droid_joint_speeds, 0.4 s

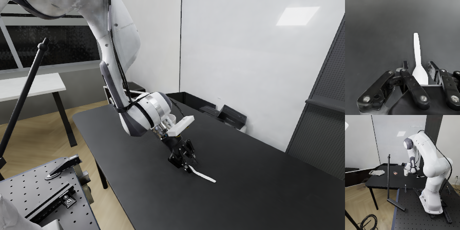R joints 36 51 -23 -118 -59 147 -28, 530 -13 20, 19 -70 -69, -97 -26 -1, 44. Camera 150 -319 518, 58 66 -48, 75 -66 0

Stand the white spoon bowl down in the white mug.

[-0.43, 0.10, 0.29, 0.62, 1.12, -0.83, -0.14, 0.50]
